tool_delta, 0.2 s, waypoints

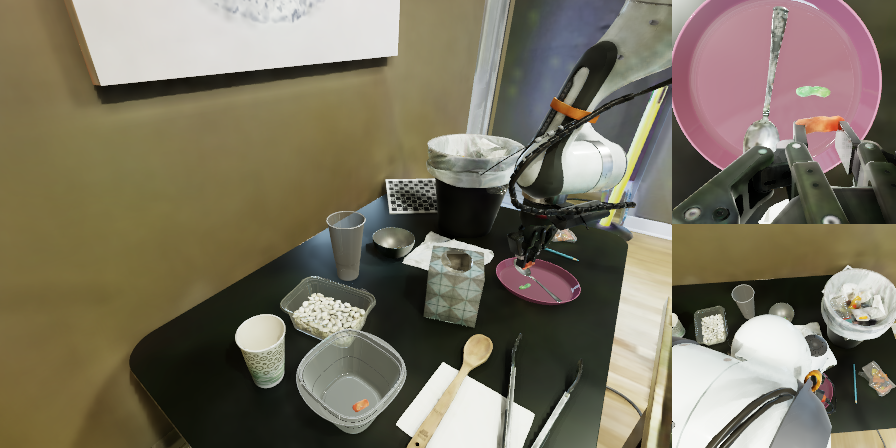R 450 488 694, 0 100 0, -93 0 -37, 28. Camera 562, -2 47 88, 100 4 0

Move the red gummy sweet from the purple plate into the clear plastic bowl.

R503500493500500501472
